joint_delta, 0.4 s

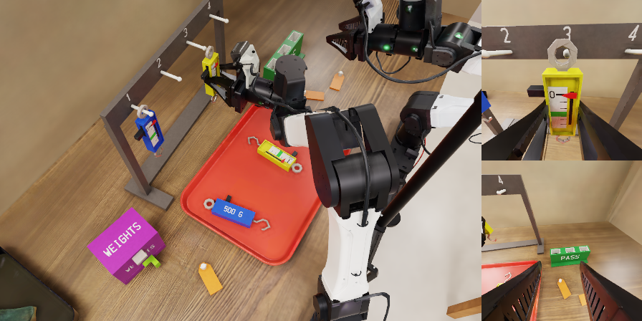R joints -5 29 28 -19 2 0, 263 -277 244, 93 -12 -35, -12 -99 1, 55. L joints -47 115 63 52 -52 0, 445 -31 229, 100 10 0, 10 -100 0, 36. Camera 110 415 794, 26 -44 -86, -86 -51 0

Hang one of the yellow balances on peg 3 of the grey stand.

R500500500500500500501 L501498496506516508489
